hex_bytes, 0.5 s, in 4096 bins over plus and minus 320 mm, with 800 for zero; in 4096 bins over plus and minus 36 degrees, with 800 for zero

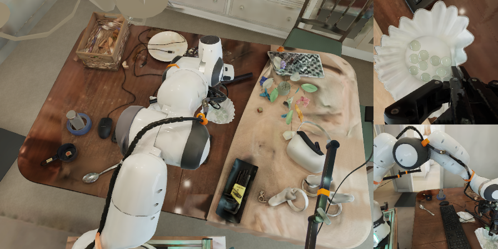R 122 1010 624, 11 98 -14, -66 17 73, 3. Camera 1130, 1 89 45, 100 -1 0

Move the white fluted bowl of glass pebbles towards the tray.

8038018018038077F9FEF
